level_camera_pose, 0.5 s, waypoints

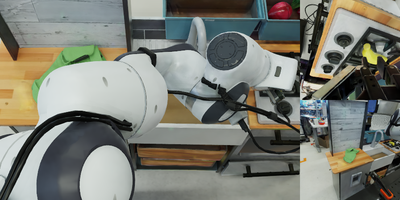R 303 815 414, 50 83 24, -43 0 90, 18. Camera 922, 0 91 41, 100 0 0
R576704353550583524457500590018

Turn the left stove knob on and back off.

R586709344550584521468495595019
